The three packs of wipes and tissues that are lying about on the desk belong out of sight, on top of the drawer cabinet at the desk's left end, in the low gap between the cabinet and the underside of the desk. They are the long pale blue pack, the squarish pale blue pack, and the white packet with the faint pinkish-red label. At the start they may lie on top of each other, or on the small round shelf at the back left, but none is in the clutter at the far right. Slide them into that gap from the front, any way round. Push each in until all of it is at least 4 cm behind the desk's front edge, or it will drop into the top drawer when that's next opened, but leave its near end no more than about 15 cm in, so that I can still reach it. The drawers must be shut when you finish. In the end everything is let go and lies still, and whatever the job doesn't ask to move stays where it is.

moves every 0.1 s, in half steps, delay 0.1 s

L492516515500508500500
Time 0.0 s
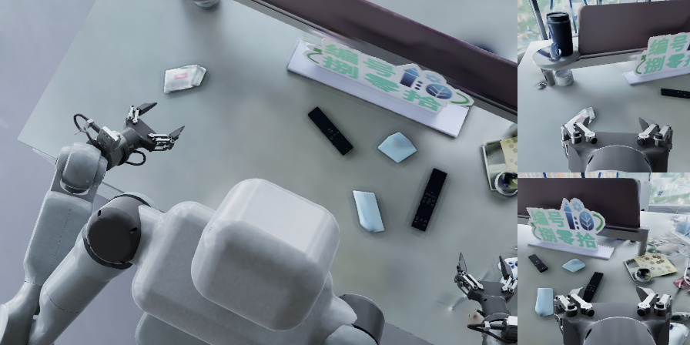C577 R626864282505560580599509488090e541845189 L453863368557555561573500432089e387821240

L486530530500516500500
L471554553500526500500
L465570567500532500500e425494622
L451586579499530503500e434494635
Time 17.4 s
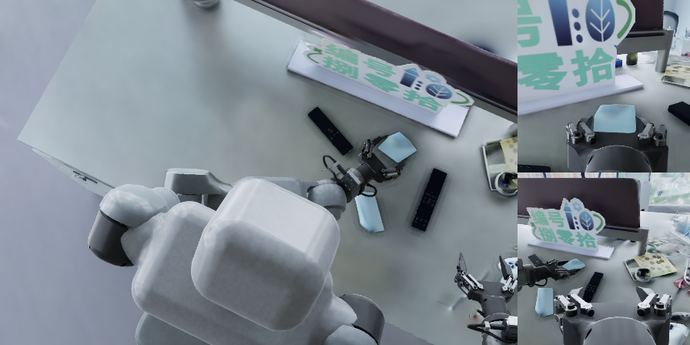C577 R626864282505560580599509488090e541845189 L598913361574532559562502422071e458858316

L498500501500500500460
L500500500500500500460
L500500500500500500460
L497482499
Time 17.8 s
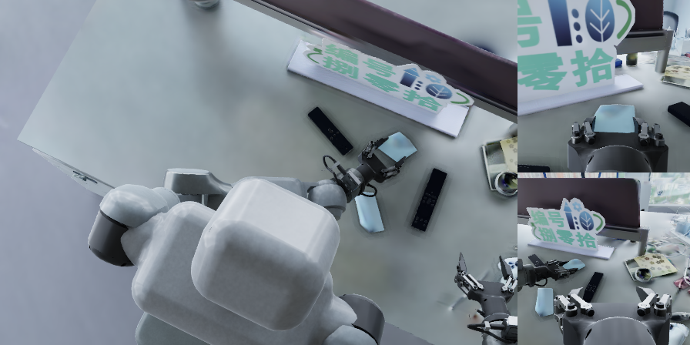C577 R626864282505560580599509488090e541845189 L598913361574532559562502422064e457858316

L495466498
L495450496
L495446496
L497454495
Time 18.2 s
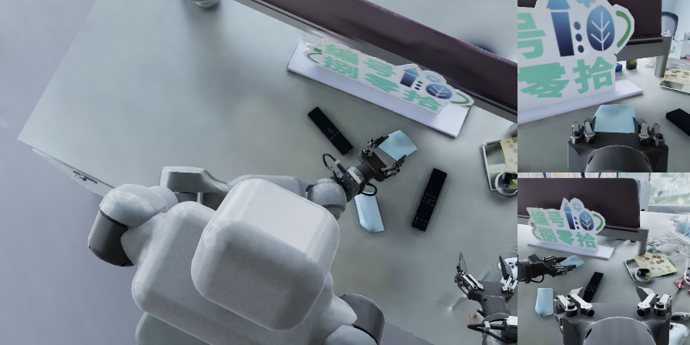C577 R626864282505560580599509488090e541845189 L597908361574532559562503422064e455858317

L497464495e490494521
L496482497e496494518
L503490501
hold
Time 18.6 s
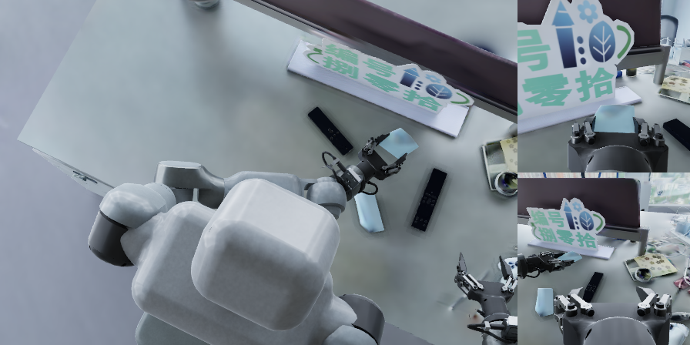C577 R626864282505560580599509488090e541845189 L596901360574532560562502422064e452857320

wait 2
L477498498502502499490
L452498498504502498490
L412500496504504495490
L390496487504506494490
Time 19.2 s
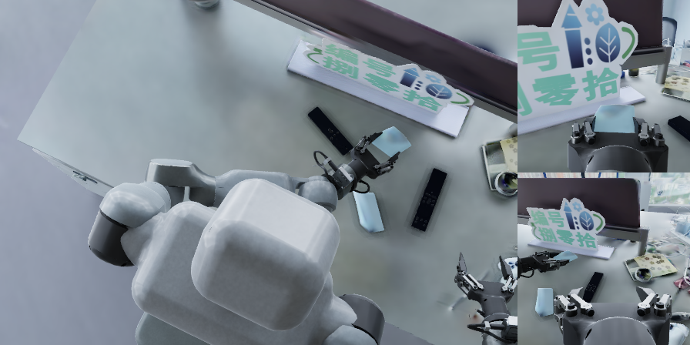C577 R626864282505560580599509488090e541845189 L589900361575530559561503421064e445856321

L372498487504506494490
L372492483504506491490
L367494481504504494490e366470475
L366494479504504494490e371462467
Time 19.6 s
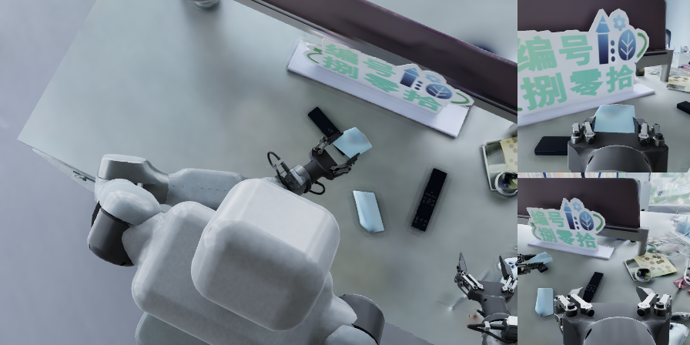C577 R626864282505560580599509488090e541845189 L562900359578524558559503419064e418852322

L365492482504502494490
L365494486503502496490
L368494480502502495490
L367494478e403432469
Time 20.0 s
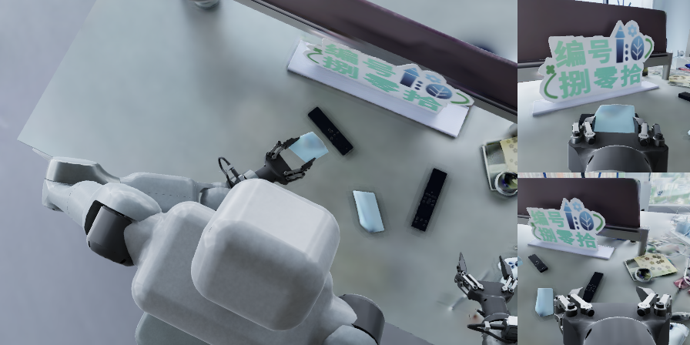C577 R626864282505560580599509488090e541845189 L534899356580519557557503418064e394841318

L367498474501500497490e413428466
L366496476
L366500475502498499490
L367498469502496499490
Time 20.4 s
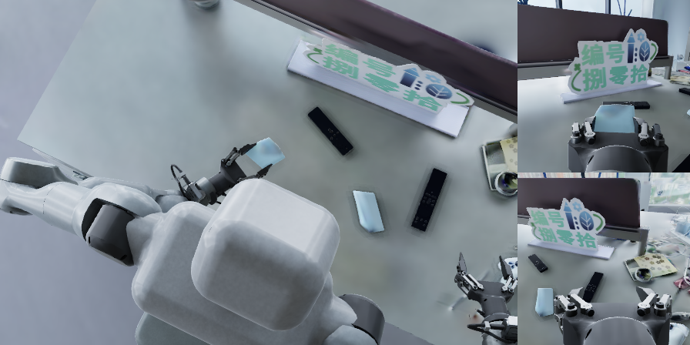C577 R626864282505560580599509488090e541845189 L510898352581516557557502418064e378827314

L368502462499494503490e450428476
L368504458497494504490e453428475
L369500455496490505490
L368502453496488506490
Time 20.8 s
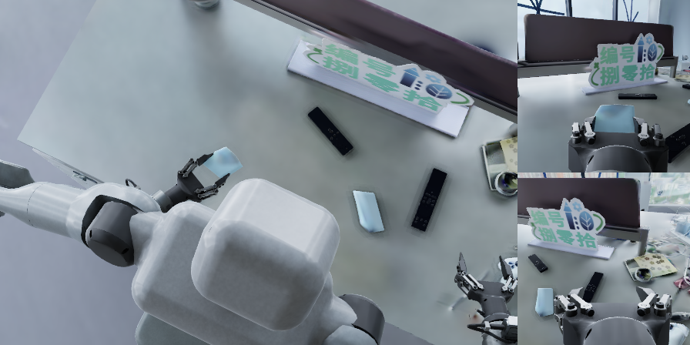C577 R626864282505560580599509488090e541845189 L479897345578516561561503421064e367811310

L375502441494486505490
L377506435491484509490e457436263
L362500429489478510490e483424196
L322500425489470517490e519402173
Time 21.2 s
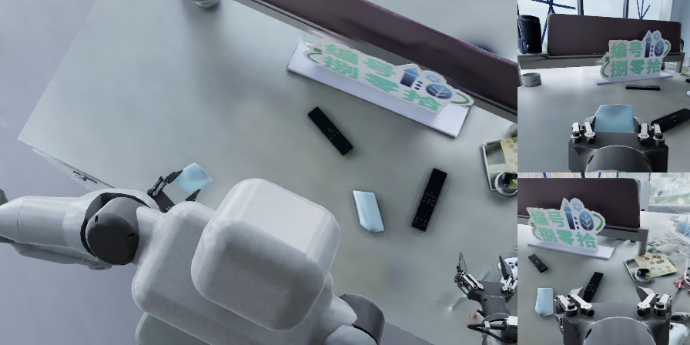C577 R626864282505560580599509488090e541845189 L462897334573520565566500425064e362801291

L293504417487466523490e563390184
L294506415485468523490e595400238
L336522434487472518490
L376534456492476511490
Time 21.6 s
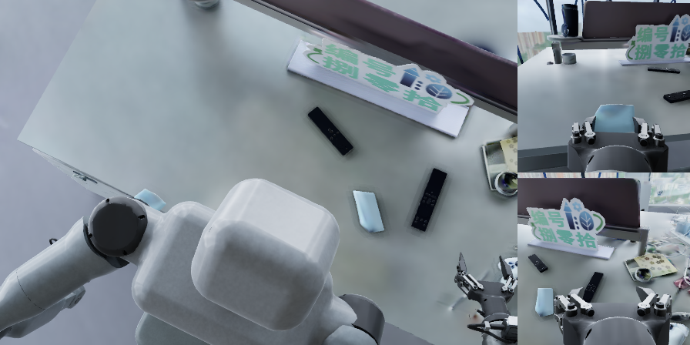C577 R626864282505560580599509488090e541845189 L431899319557533575580500440064e372788239

L407568471493480508490e563544438
L426596491495482507490
L455610518499486503490
L472620521498490501490e543620509
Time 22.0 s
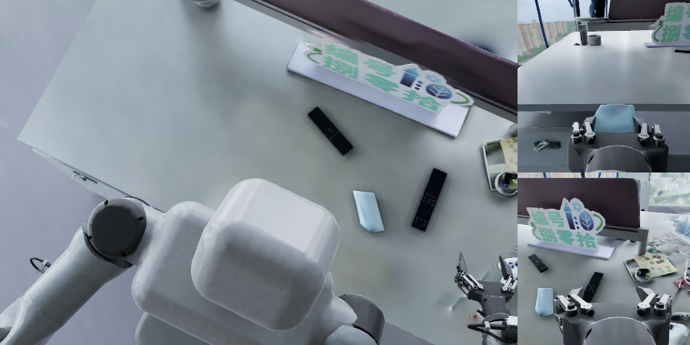C577 R626864282505560580599509488090e541845189 L414914315545539580587502451064e383797229

L500602547504492498490e550620515
L511580573508494498490
L531550596512498496490
L545534601513500495490
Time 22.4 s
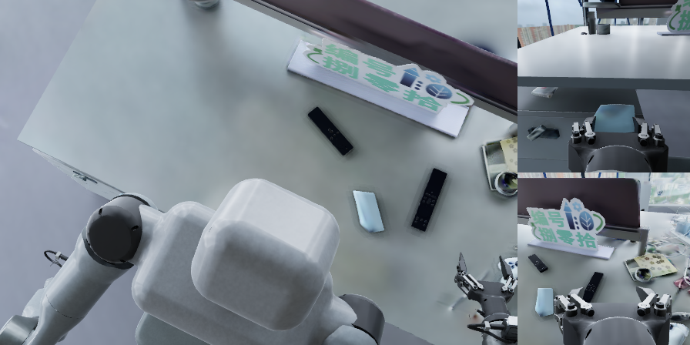C577 R626864282505560580599509488090e541845189 L415932326541536584589502455064e391819234

L545518596513500495490e538574534
L539510590511500495490e538562530
L527506578507498496490
L523502571506500499490
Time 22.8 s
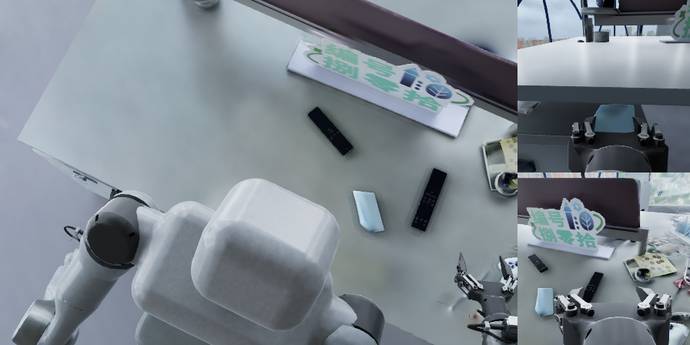C577 R626864282505560580599509488090e541845189 L424936345543527586589502455064e397833241

L520502553
L517502543504500500490
L513502529
L509502522
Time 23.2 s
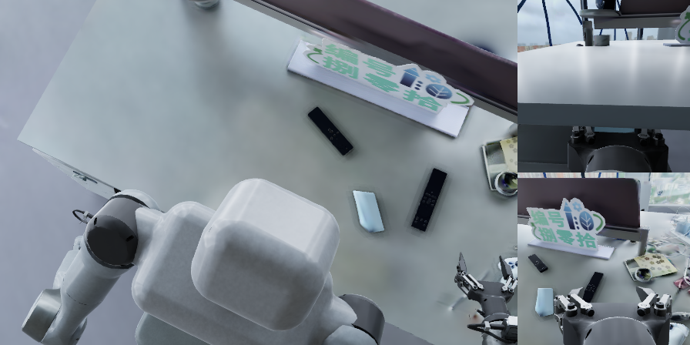C577 R626864282505560580599509488090e541845189 L428936356543524587589503455064e399838246

L503502510
hold
hold
hold
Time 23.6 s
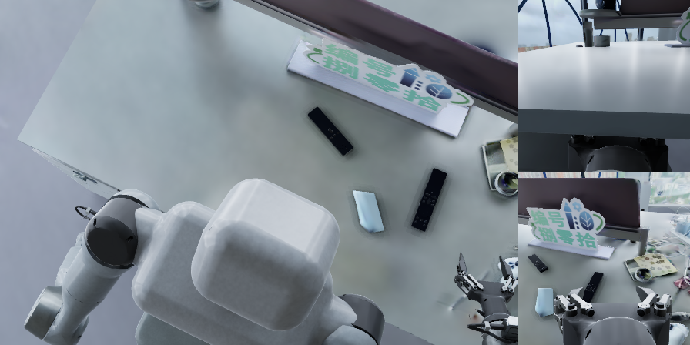C577 R626864282505560580599509488090e541845189 L429937358543524587589503455064e400839247

L499500498500500500526
L499500498500500500526
L491500482500500500522
L484498464498500501507
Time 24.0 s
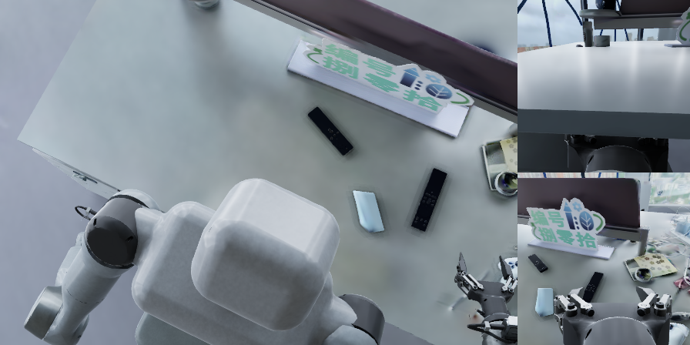C577 R626864282505560580599509488090e541845189 L429936357543524587589503455085e399839247

L467500427
L455496404494500501500
L446498391488498504500
L447490392488498506500e498442440
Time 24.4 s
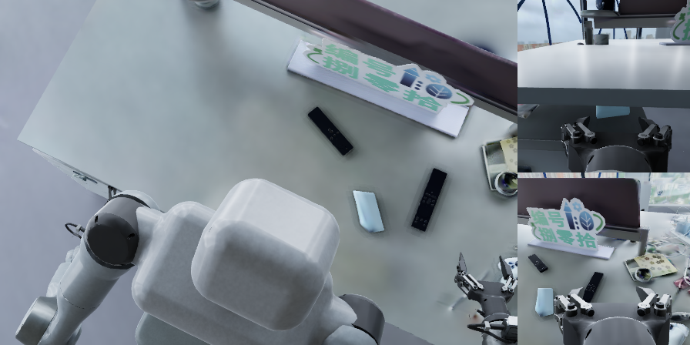C577 R626864282505560580599509488090e541845189 L422936343543527586589502455088e397833241

L458486409488498506500
L462486423488500506500
L473486444491500505500
L478490457493500504500
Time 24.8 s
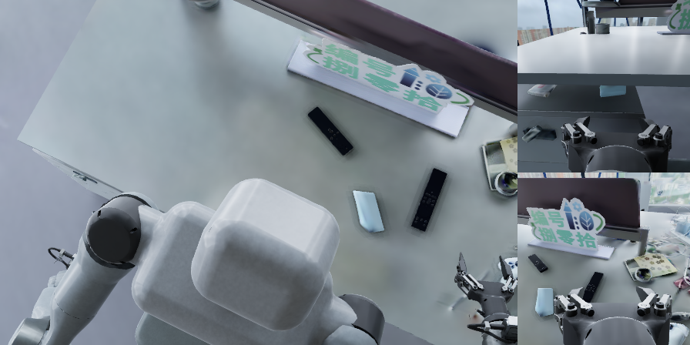C577 R626864282505560580599509488090e541845189 L414934325542536584589502455088e396822232

L490494480
L495496494
hold
hold
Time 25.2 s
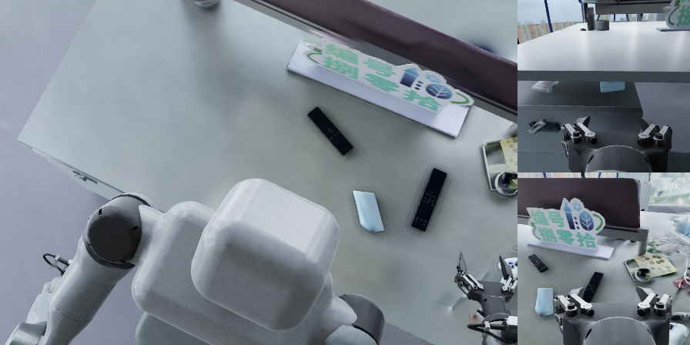C577 R626864282505560580599509488090e541845189 L413933321541538583589502455088e395819230

hold
hold
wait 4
L501474497498504501500
L504450494498506501500
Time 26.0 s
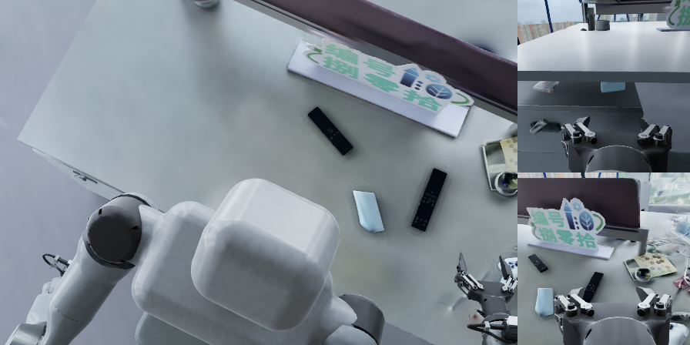C577 R626864282505560580599509488090e541845189 L412933321541538583589502455088e395819230

L506410495500514500500
L513384495500518500500
L531374504501528502500
L557378511500538500500
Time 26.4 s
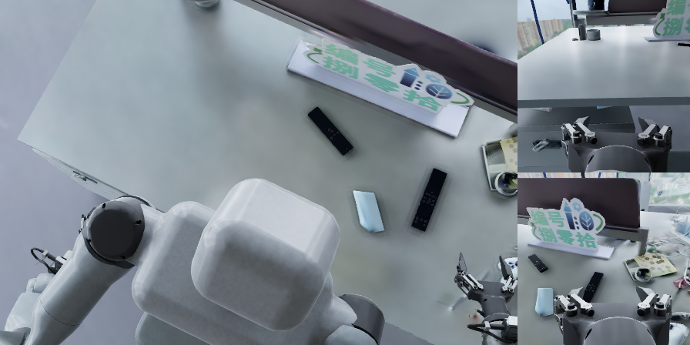C577 R626864282505560580599509488090e541845189 L414914319549540577584502445088e388802226

L584406531500546500500e461444520
L604434541498550501500e463482533
L616460555501552502500
L621478560503554501500
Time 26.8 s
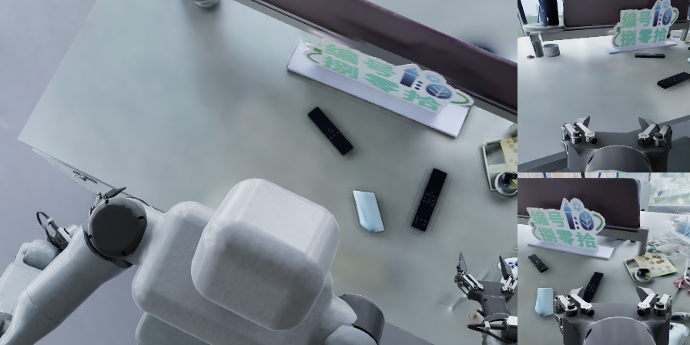C577 R626864282505560580599509488090e541845189 L431899323571543556561501421088e379792232

L629486558503554501500
L634488550501554502500
L638486541500550500500
L638486537503548501500e480578623
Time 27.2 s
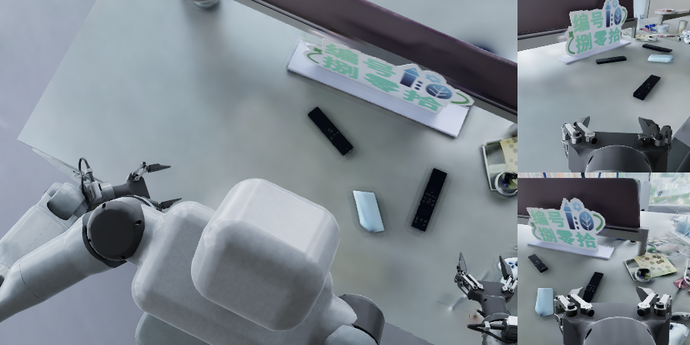C577 R626864282505560580599509488090e541845189 L456897332586545525527501404088e369802253

L639488525503546501500e495580622
L641484524502542499500
L641486513503540501500
L639488507503538501500
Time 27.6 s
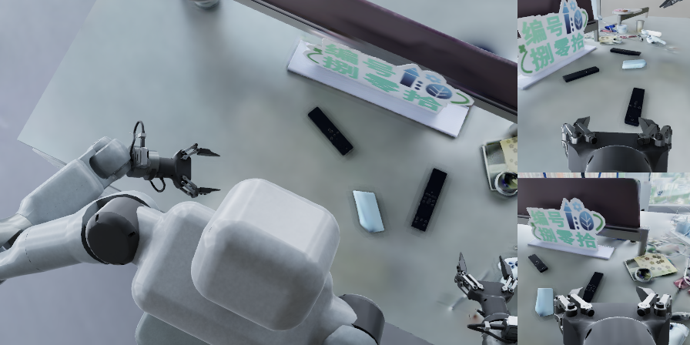C577 R626864282505560580599509488090e541845189 L483895337589546497496501400088e368818279

L640490500501540502500
L638496501504542503500
L640496500504542503500
L639500498502544504500
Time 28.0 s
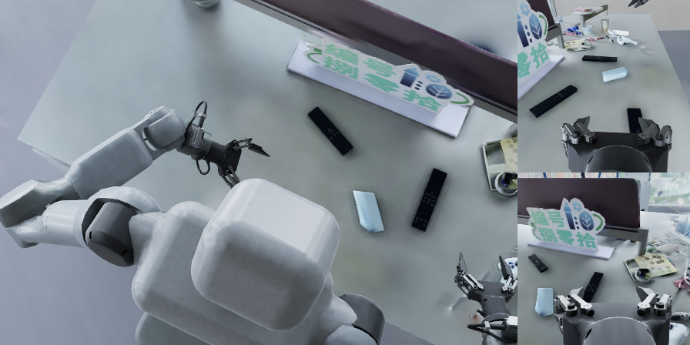C577 R626864282505560580599509488090e541845189 L507894335584548474470501405088e380835300

L639504498505546504500
L636510498505546504500
L626510496505544504500
L618514498505542506500
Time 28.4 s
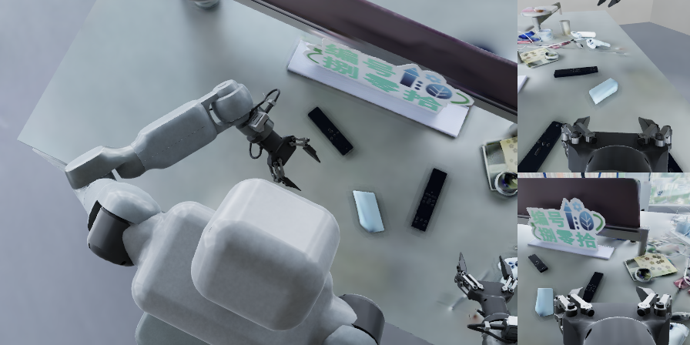C577 R626864282505560580599509488090e541845189 L538894332567551446437501422088e414849324

L598514499505536506500
L580512499505530504500e614464577
L555514501503522505500e579458565
L538514508505516504500
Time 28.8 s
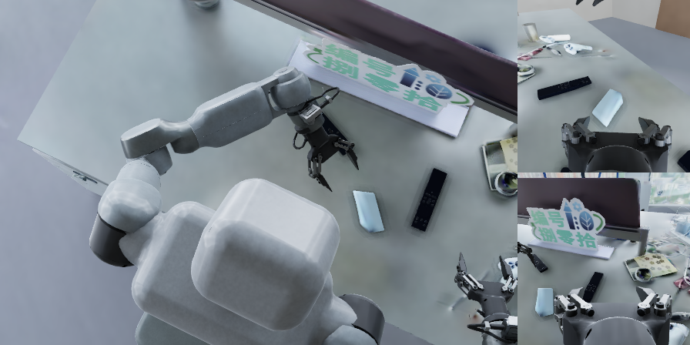C577 R626864282505560580599509488090e541845189 L557895330551554433420501441088e440847339

L516510505502508504500
L503506505e508490512
L498506505
L498504505
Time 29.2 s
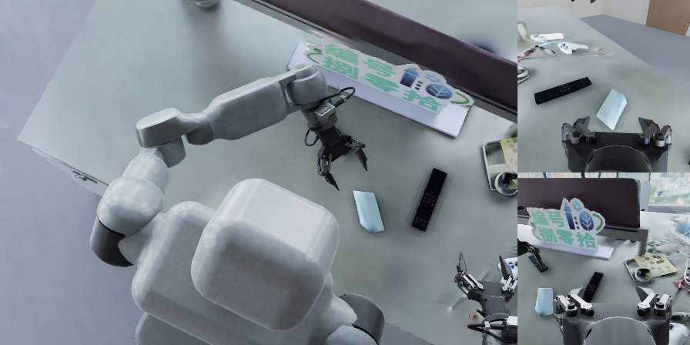C577 R626864282505560580599509488090e541845189 L560896330546555430416501445088e447844343

L497502504
L498502505
L499502503
L499500503
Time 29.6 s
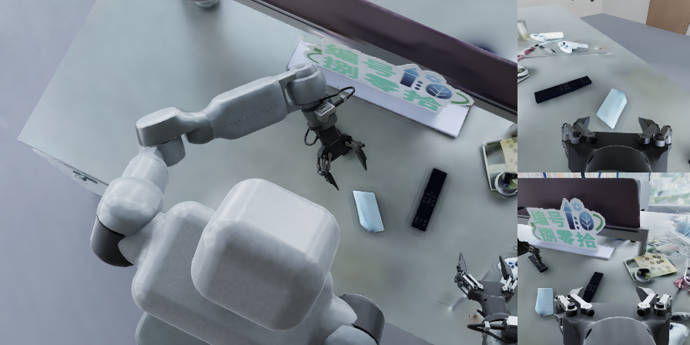C577 R626864282505560580599509488090e541845189 L560897331546555430416500445088e448843344

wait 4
L517516485495510494500
L532532470488518490500
L541550457483520493500
L542560456481520494500e612472499
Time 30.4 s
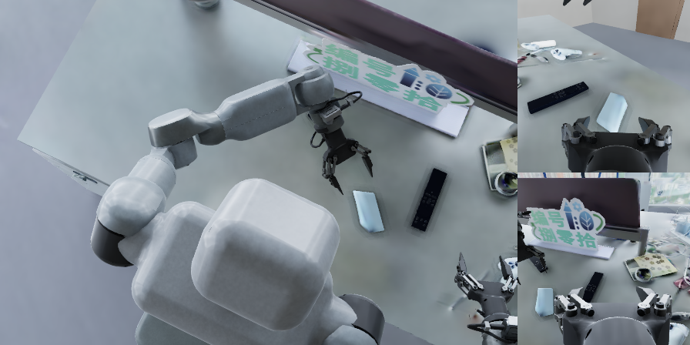C577 R626864282505560580599509488090e541845189 L564900327542549424412503453088e456843343

L532558461486512498500e591470498
L515562477495504503500
L510544479
L502536483498502501500
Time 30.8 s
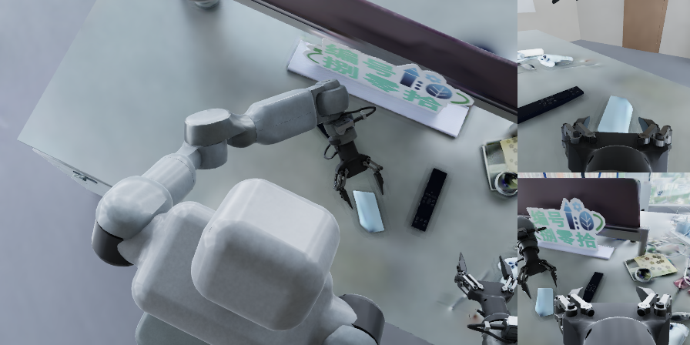C577 R626864282505560580599509488090e541845189 L570909319538540416408503460088e472838342

L499520494e511474521
L493514499500504504500
L496506502
Le500506496
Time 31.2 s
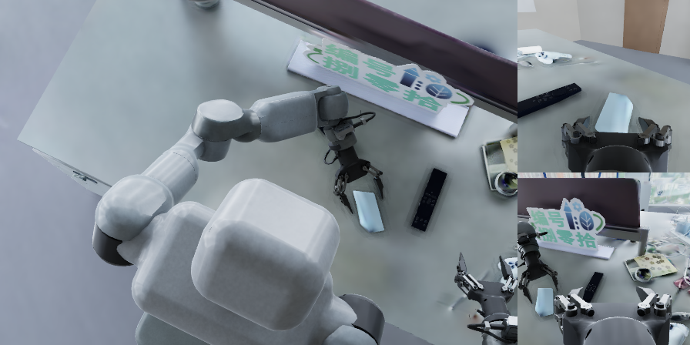C577 R626864282505560580599509488090e541845189 L571913317538539416409502460088e475833346

Le498508492
Le498510492
Le498510492
L502500499500500500460
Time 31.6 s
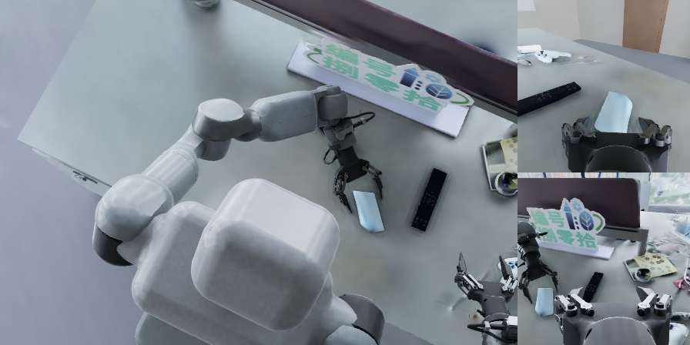C577 R626864282505560580599509488090e541845189 L571913317538540416408502460088e476833347

L502500499500500500460
L500500500500500500460
L500500500500500500460
L500500500500500500460
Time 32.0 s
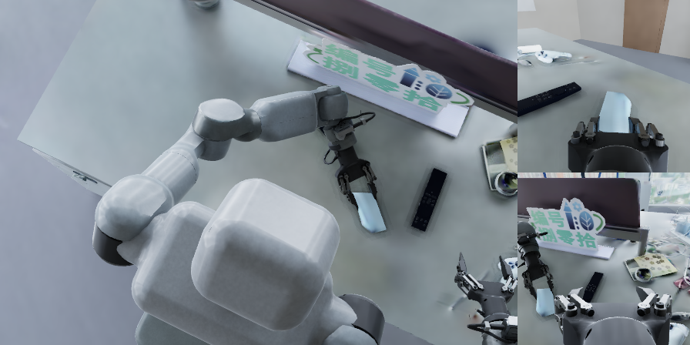C577 R626864282505560580599509488090e541845189 L571913317538540416409502460048e476833346

L499500498500500500460
L499500498500500500460
L498502501500500500460
L496484505500500500460
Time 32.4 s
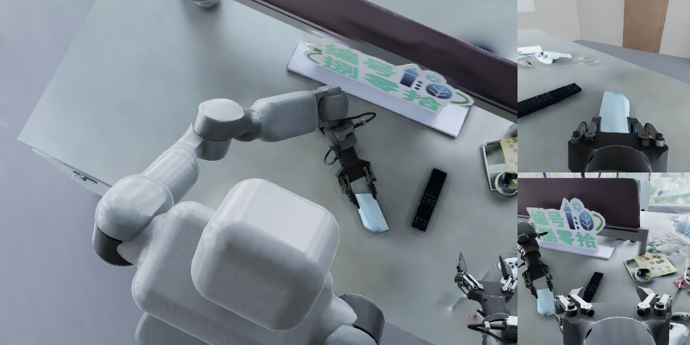C577 R626864282505560580599509488090e541845189 L571913317538540416409502460045e475833347

L495466507500500500460
L497450508502500499460
L502442504
L501450502
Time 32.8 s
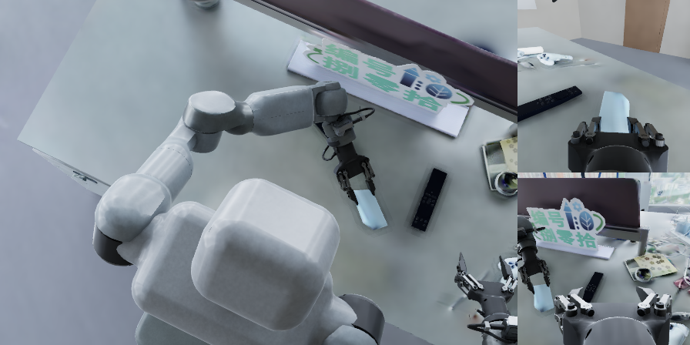C577 R626864282505560580599509488090e541845189 L569907319538541417409501459044e470831351

L503458501
L502476499
L504488500
L504494500
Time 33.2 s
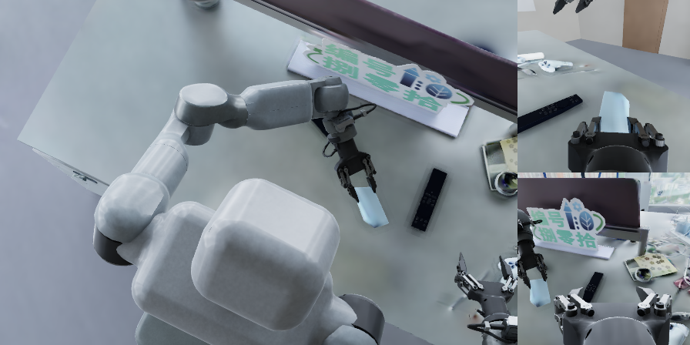C577 R626864282505560580599509488090e541845189 L569901319537541417408502460044e467829354

L504494500
L504494500
L504494500
L503496501
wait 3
L477498503497492499490
L453498509494486496490
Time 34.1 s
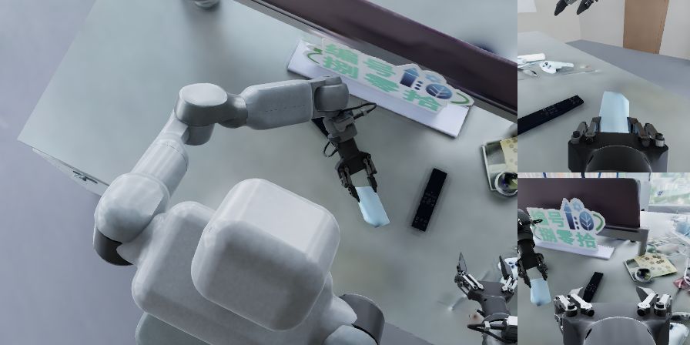C577 R626864282505560580599509488090e541845189 L569900319539540417409502458044e463829354

L406504514491476496490
L384500510487470493490
L364496507486468491490
L366494501488466490490
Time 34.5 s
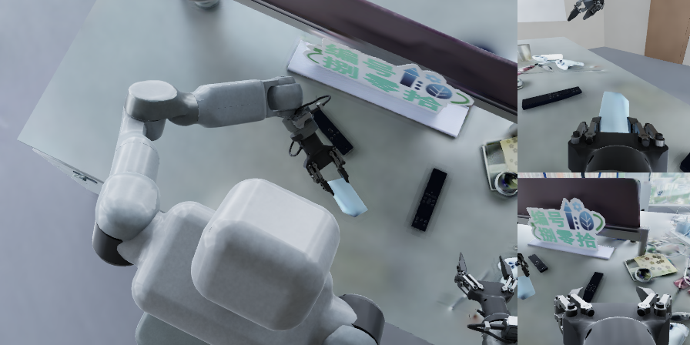C577 R626864282505560580599509488090e541845189 L551900325557533425419503441044e435830355

L361492502488464490490e319494433
L361494502490464489490e334484421
L363496501493462490490
L361496502492462493490
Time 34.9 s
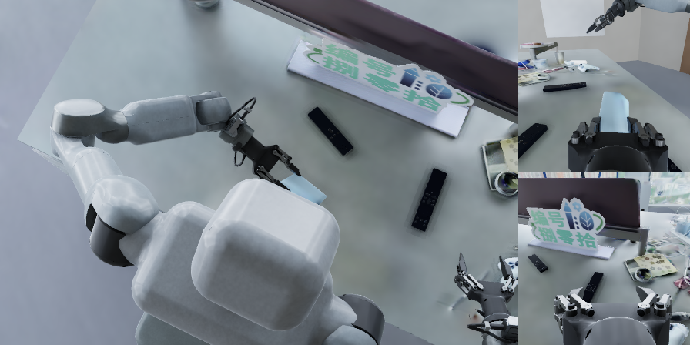C577 R626864282505560580599509488090e541845189 L523899328578524442439504421044e400827343

L361496497492462493490
L359502496495460494490e400438423
L358502490495458496490e414434425
L357502488495458496490
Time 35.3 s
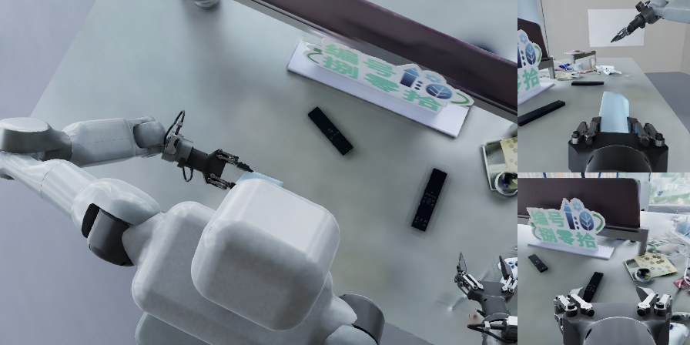C577 R626864282505560580599509488090e541845189 L495898330593516468467504406044e377815328

L358502483496458497490
L348502488499452498490e444510234
L317502489499442503490e478514167
L275506487500432509490e518502140
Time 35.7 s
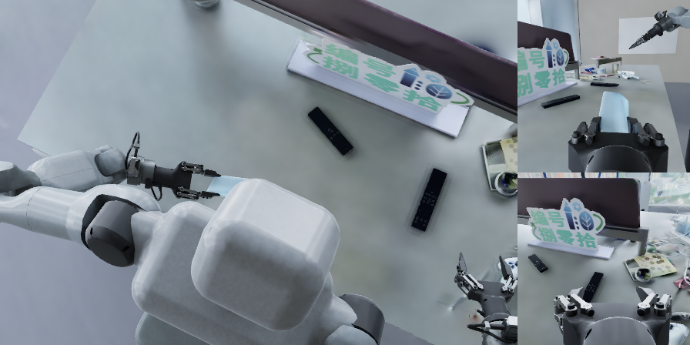C577 R626864282505560580599509488090e541845189 L480896327599510488487503401044e368813300

L241512478498422519490e553478144
L228516464497420524490e585460184
L251514448492426524490e599450256
L311508451491438518490
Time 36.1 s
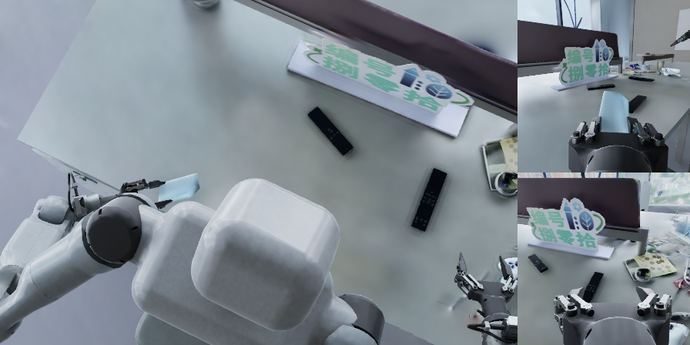C577 R626864282505560580599509488090e541845189 L443897324594516531531502405044e376813248

L359498467495448512490
L360502455492450511490e568472418
L361510452490448512490e566482432
L361518457489448510490
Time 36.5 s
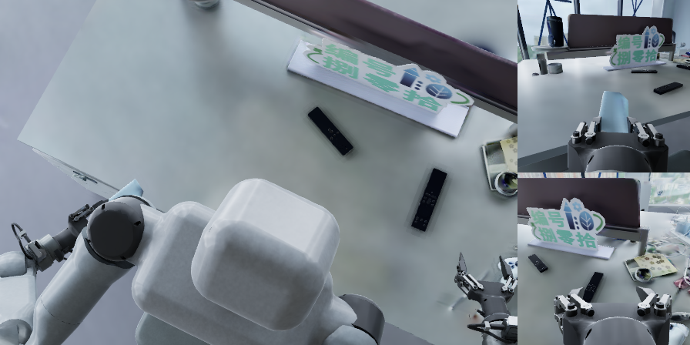C577 R626864282505560580599509488090e541845189 L413898317573526564565502424044e391806226

L377546466488452508490
L393572476488458508490
L434598494489468505490e531564511
L459618508489476505490e525582527
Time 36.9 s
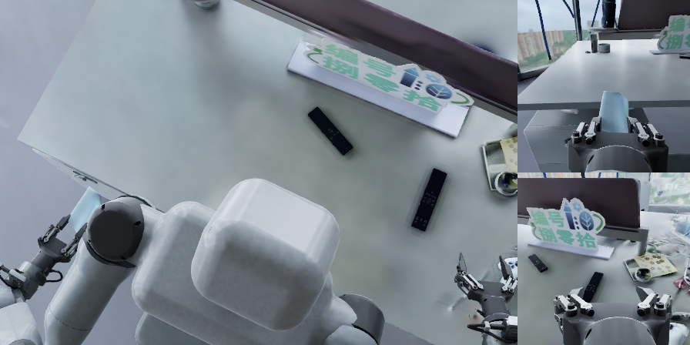C577 R626864282505560580599509488090e541845189 L390908313547535581586502449044e398809222

L484610531494482501490
L499596541496486500490
L527568574502492499490
L551546600507498496490
